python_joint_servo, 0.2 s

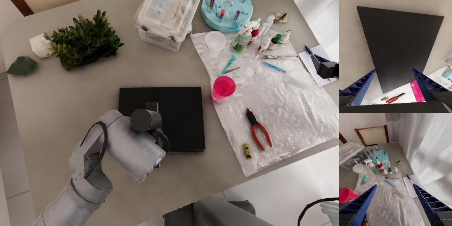R joints -10 -7 -8 -138 -15 87 -93, 437 -221 200, 80 12 -58, 14 -99 -1, 103. L joints 2 48 -14 -136 40 88 -42, 260 227 56, 24 -10 -97, 97 3 23, 103. Camera 148 197 708, 26 0 -97, 0 -100 0
right.servo_j([-0.180, -0.114, -0.133, -2.411, -0.258, 1.515, -1.628])
right.gripper.move(0.103)
left.servo_j([0.034, 0.830, -0.236, -2.377, 0.697, 1.528, -0.727])
left.gripper.move(0.103)

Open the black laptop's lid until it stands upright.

left.servo_j([0.079, 0.837, -0.228, -2.422, 0.665, 1.502, -0.733])
